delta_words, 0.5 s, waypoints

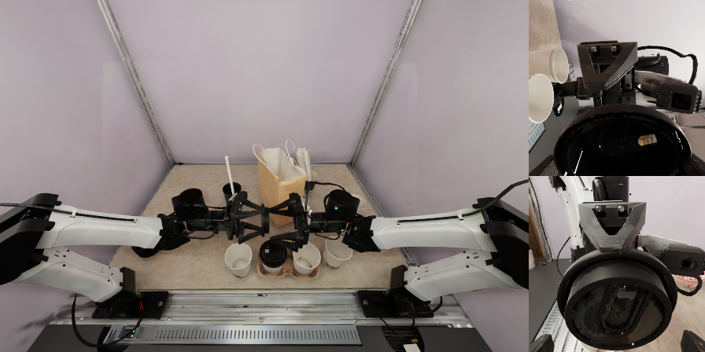R 28 424 292, -100 5 0, 0 3 100, 94. L -14 409 292, 100 1 0, 1 -100 2, 90. Camera 663, 0 64 77, 100 0 0

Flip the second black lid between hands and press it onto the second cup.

R left 8 up 16 away 4 tipaway 2 tipleft 2 close 1 L right 0 tipaway 0 close 4
